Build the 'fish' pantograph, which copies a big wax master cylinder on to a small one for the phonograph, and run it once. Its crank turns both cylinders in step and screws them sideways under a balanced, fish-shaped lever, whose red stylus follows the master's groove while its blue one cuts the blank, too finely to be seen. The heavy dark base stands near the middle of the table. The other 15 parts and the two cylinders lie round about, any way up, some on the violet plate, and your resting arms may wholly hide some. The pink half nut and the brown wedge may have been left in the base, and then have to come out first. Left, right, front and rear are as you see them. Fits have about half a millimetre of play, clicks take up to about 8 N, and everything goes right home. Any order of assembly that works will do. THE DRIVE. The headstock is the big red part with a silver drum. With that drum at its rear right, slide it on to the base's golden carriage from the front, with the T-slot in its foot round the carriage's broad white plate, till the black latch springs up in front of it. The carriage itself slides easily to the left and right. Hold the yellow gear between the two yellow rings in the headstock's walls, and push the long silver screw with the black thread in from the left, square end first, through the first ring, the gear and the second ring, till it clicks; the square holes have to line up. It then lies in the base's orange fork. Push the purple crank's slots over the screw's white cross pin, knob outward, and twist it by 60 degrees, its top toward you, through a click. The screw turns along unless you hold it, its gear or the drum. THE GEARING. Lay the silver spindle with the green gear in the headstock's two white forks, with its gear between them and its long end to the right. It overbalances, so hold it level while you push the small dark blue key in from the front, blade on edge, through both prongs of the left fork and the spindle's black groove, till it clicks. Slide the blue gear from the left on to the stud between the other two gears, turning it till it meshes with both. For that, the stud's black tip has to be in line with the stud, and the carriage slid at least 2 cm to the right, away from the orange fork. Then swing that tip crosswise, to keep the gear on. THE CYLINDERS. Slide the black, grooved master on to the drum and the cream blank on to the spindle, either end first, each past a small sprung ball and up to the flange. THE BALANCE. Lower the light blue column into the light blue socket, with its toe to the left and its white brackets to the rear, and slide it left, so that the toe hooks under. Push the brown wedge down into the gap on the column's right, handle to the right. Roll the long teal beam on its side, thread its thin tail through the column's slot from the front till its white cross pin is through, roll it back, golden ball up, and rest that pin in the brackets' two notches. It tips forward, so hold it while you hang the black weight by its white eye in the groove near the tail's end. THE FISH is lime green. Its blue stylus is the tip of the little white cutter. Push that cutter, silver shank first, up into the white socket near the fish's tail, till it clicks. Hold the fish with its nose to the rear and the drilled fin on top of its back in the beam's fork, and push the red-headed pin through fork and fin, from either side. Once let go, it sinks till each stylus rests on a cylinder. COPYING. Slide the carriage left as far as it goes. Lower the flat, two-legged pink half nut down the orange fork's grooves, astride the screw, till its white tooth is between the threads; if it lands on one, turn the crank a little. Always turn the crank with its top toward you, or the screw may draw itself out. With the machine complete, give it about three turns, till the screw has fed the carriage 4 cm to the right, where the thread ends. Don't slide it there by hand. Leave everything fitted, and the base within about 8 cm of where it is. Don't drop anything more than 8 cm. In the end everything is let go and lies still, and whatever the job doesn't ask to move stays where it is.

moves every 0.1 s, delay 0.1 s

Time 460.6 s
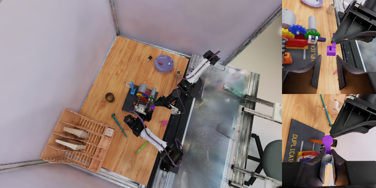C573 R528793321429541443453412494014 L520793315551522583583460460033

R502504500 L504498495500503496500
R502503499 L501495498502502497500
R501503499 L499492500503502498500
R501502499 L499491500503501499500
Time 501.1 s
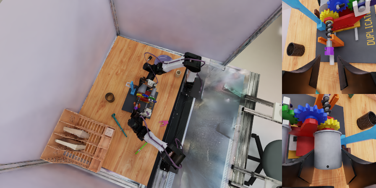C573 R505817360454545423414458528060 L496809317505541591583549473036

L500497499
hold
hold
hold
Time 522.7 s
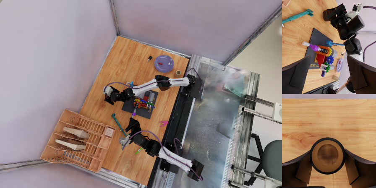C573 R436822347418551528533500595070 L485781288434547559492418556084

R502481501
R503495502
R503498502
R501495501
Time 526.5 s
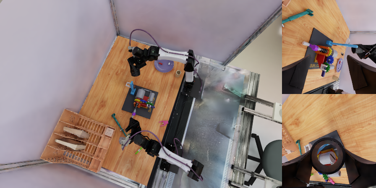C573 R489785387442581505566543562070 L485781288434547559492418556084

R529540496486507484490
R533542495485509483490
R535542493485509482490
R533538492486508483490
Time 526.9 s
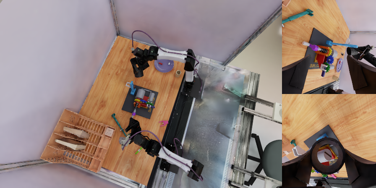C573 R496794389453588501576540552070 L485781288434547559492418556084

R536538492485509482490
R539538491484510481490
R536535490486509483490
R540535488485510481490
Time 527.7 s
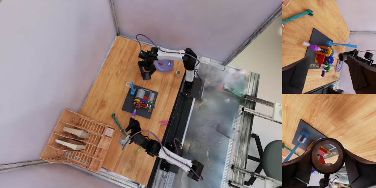C573 R512810389474596489591528529070 L485781288434547559492418556084

R539525484485510482490
R542524482484512481490
R541522479483513480490
R537523474481517480490
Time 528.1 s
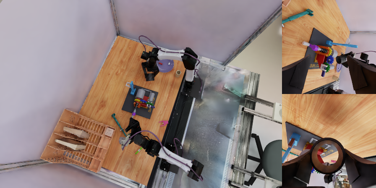C573 R520816387484597482596520518070 L485781288434547559492418556084

R530521472479520480490
R508513469479522484490
R490509467479524487490
R489508472482519489490
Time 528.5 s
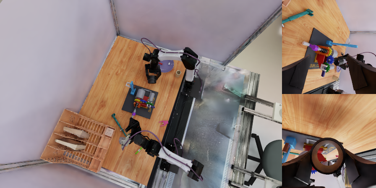C573 R524819383488595472599512499070 L485781288434547559492418556084

R483507473484516491490
R480504474486513493490
R477501474487511494490
R480503475488509494490
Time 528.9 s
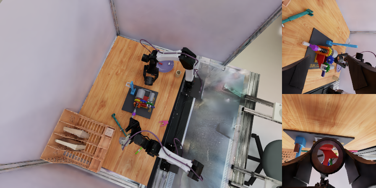C573 R517819380485593466598510483070 L485781288434547559492418556084

R490506479489507493490
R494507481490506493490
R496507482490505493490
R495507481490504493490
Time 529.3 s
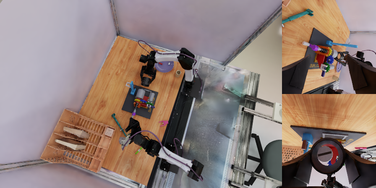C573 R512817377481591463596510475070 L485781288434547559492418556084

R495507481490503493490
R496508481491503493490
R497508481491503492490
R497508481491503492490
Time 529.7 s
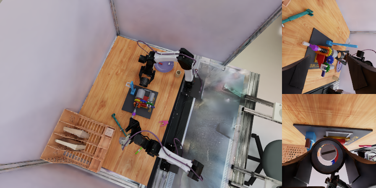C573 R509817376479590461595510471070 L485781288434547559492418556084

R499509482491502493490
R502510484492501493490
R505511485492500492490
R506511485493499492490
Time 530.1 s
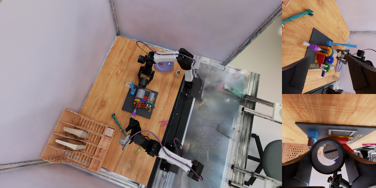C573 R507816375478589460595510469070 L485781288434547559492418556084

R507511485493499492490
R507511485493499492490
R506510487494499493490
R506506491496500495490
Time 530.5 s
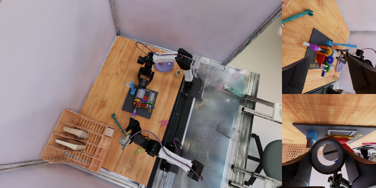C573 R507818373480588458595506469070 L485781288434547559492418556084

R505502495497500496490
R504499498
R503499499
hold
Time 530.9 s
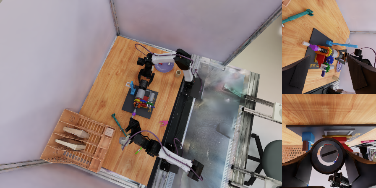C573 R508819371484588455595502469070 L485781288434547559492418556084

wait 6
R500501498
R499502495
R499502492
R499502493
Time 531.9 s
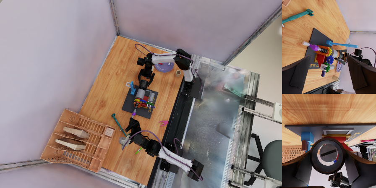C573 R508818371485588454595501469070 L485781288434547559492418556084

R498503493
R497504495
R498504496
R499504497
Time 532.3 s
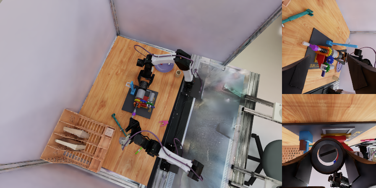C573 R508818369485588454595500470070 L485781288434547559492418556084

R500504499
R500504500
R501504500
R501504500
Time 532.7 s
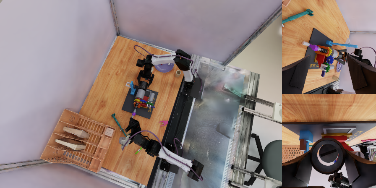C573 R507818368484587454595501469070 L485781288434547559492418556084

R502504499
R502503499
R501501500
hold
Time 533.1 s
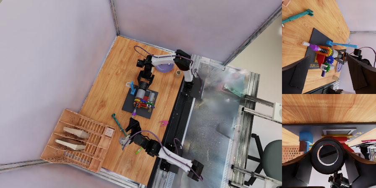C573 R507819368484587454595501469070 L485781288434547559492418556084

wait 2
R500500499
R500500498
R499500497
R499500496
R498500495
R498500495
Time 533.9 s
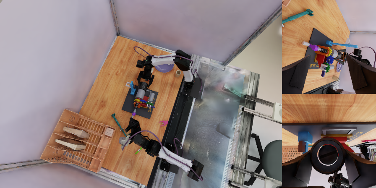C573 R507820367484587454595501469070 L485781288434547559492418556084

R498500495
R498500496
R498500496
R498500495
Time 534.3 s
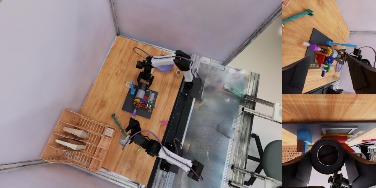C573 R507820366484587454595501470070 L485781288434547559492418556084

R498500494
R498500492
R498500492
R498500493
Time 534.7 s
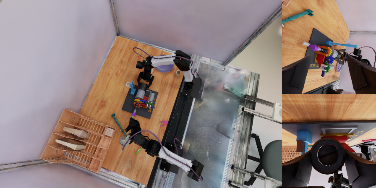C573 R506820365485587454595500469070 L485781288434547559492418556084

R498500496
hold
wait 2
R497498497500500500490
R495497493
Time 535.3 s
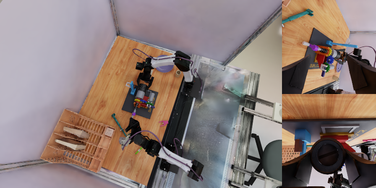C573 R506820363485587454595501470070 L485781288434547559492418556084

R494498489
R493499487
R493499487
R494499487
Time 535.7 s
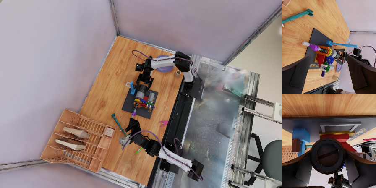C573 R505820360485587454595500469070 L485781288434547559492418556084

R495498487500499502490
R496498486
R495496486
R496495486
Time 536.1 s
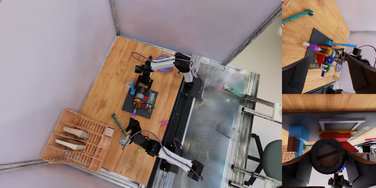C573 R504820357485588454595501469070 L485781288434547559492418556084

R495495486
R493495485
R492495485
R491495486499498502490
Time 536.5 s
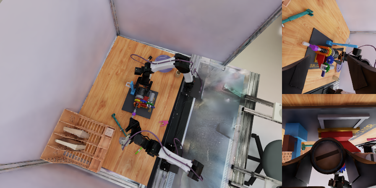C573 R503820354484588455595501469070 L485781288434547559492418556084

R492495488
R493496490498498501490
R493497490497498502490
R494496489496497502490
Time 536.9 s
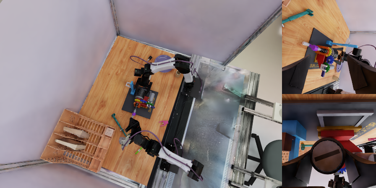C573 R502820352484588455595501469070 L485781288434547559492418556084

R496495489496497502490
R497495490496497502490
R498494490496497502490
R497494490496497501490
R496494491496497501490
R496494491496497501490
R496494491496497502490
R496494491496497502490
R496494491496497502490
R496494491496497501490
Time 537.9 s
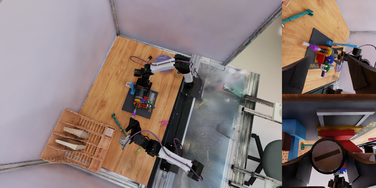C573 R502820351484588455595502469070 L485781288434547559492418556084

R497494492497498501490
R498494495497499501490
R498494496498499502490
R498494496498499502490
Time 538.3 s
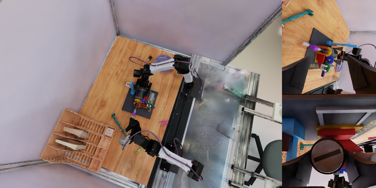C573 R502820350485588454595500470070 L485781288434547559492418556084

R498495496498499502490
R498495497498499502490
R498495497498499502490
R498495497498499502490
R498495497498499502490
R498495497498499502490
R498495497498499502490
R498495497498499502490
R498495497498499502490
R498495497498499502490
R498495497498499502490
R498495497498499502490
R498496497
R498496497
R499498499499500501490
R499500502500500500490
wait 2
R499500501500500500514
R499500501500500500509
R499500501500500500508
R504514512507503496500
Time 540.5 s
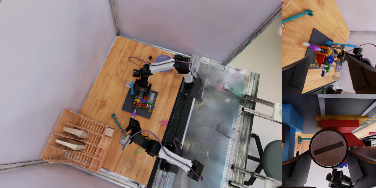C573 R500814346482582446596503473079 L485781288434547559492418556084

R509526521512506492500
R509527522513506492500
R510527520513506492500
R510517524513505493500
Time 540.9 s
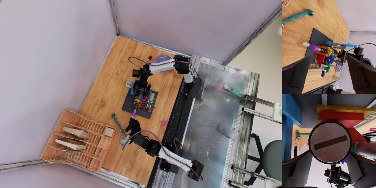C573 R500814345482580443597504475078 L485781288434547559492418556084

R507505527512505495500
R506487531510504497500
R506474534510503498500
R504474528509502500500
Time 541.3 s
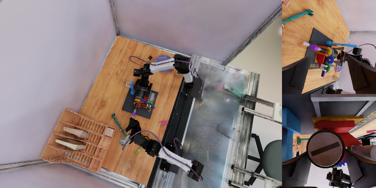C573 R503815349486583446596498472078 L485781288434547559492418556084

R502481520509501502500
R502492513509500501500
R501499511509500500500
R499500511509500501500
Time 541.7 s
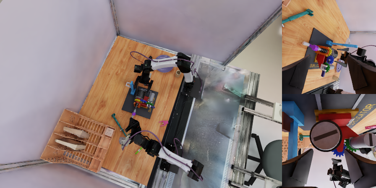C573 R503809352485583446596498471078 L485781288434547559492418556084

R498500511509500501500
R497500510508500502500
R497500508506501502500
R498500506505501501500
